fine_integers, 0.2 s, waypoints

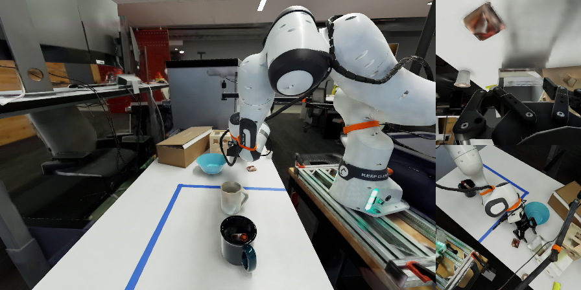R 310 -452 91, -20 -67 -72, 95 -30 1, 73. Camera 498 482 496, -5 -93 -36, -100 6 -1
30966,-45208,9053,20594,15080,-8234,7264

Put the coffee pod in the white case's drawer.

27052,-45203,11956,21826,15249,-7356,6709
